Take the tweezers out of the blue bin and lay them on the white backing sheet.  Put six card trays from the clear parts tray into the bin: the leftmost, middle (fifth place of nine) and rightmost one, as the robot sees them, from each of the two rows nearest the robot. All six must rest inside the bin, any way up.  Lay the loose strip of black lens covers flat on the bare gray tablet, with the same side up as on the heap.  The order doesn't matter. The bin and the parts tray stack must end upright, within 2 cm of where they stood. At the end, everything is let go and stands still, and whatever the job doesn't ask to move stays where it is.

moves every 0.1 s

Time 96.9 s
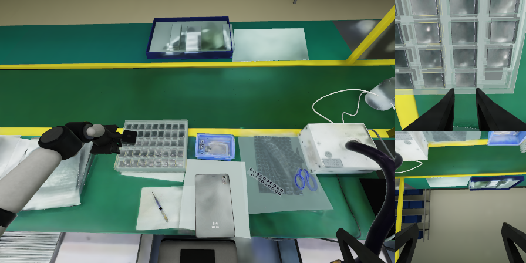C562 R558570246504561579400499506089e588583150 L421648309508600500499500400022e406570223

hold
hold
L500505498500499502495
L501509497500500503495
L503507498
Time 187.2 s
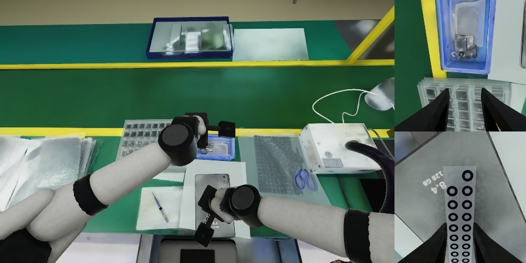C562 R509657260497600495413500549027e568546228 L497627311514597520494521403033e432567237

R500509500e502510501
R499505499
hold
hold
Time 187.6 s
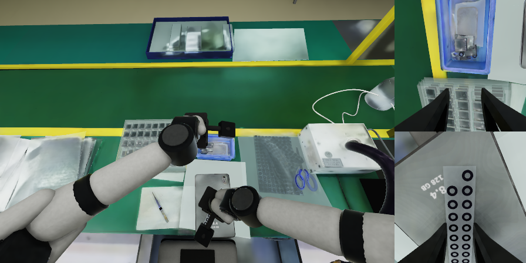C562 R509659259497600495413500549027e568548228 L497627311514597520494521403033e432567237

hold
R500500501500500500514
R500500501500500500512
R500500501500500500507
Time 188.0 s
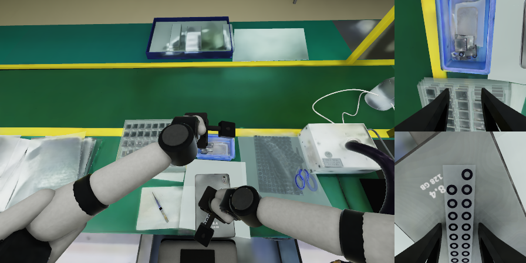C562 R509659260497600495413500549039e568548228 L497627311514597520494521403033e432567237

hold
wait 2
R500494500
R500488500
R500478500
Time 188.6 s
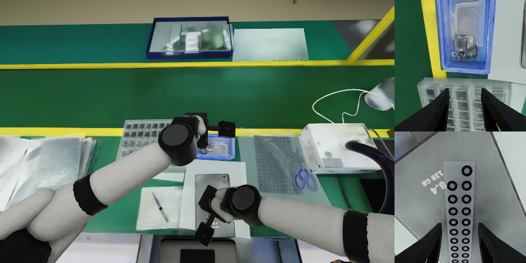C562 R510656260497600495413500549039e569547227 L497627311514597520494521403033e432567237

R500471499
R505462502
R509458503
R511459506
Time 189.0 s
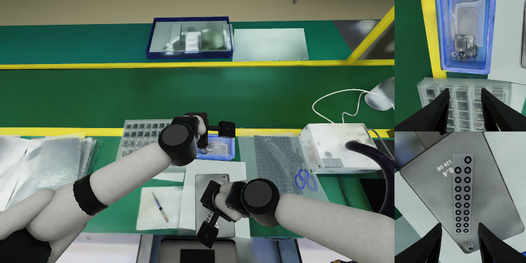C562 R511641261497600495413500548039e573539222 L497627311514597520494521403033e432567237

R511463505e517487481
R511471502e515492483
R507477501
R503488498
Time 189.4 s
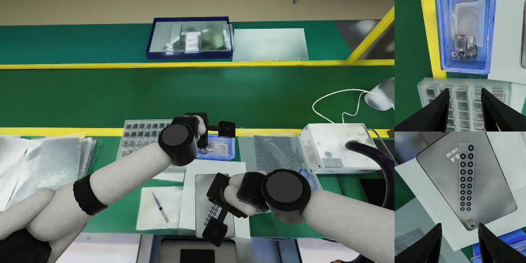C562 R515630263497600496413499549039e577535216 L497627311514597520494521403033e432567237

R502496498
R501501496
R500502496
R500501496
R500501496
R501501497
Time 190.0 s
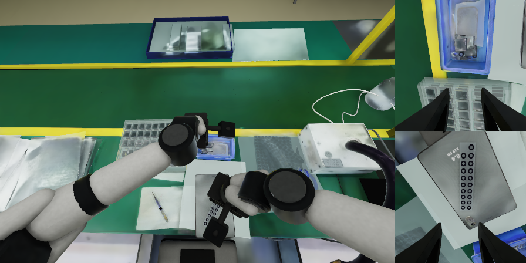C562 R515630263497600496413499549039e578534216 L497627311514597520494521403033e432567237

hold
hold
hold
hold
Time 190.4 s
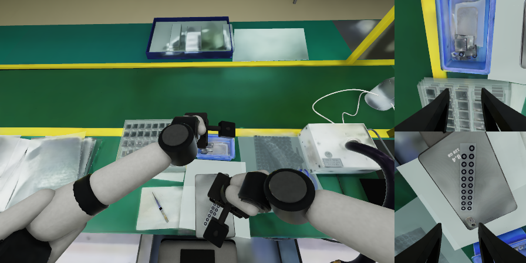C562 R515630263497600495413499549039e578534216 L497627311514597520494521403033e432567237

hold
hold
hold
hold
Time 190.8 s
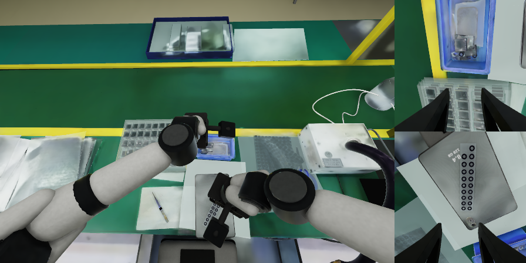C562 R515630263497600495413499549039e578534216 L497627311514597520494521403033e432567237

hold
hold
hold
hold
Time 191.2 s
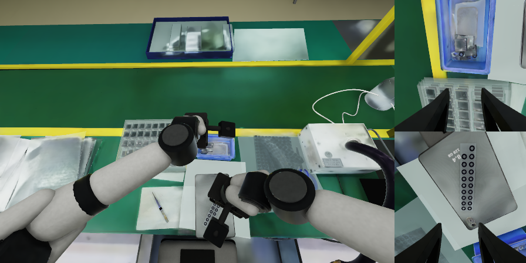C562 R515630263497600495413499549039e578534216 L497627311514597520494521403033e432567237

done
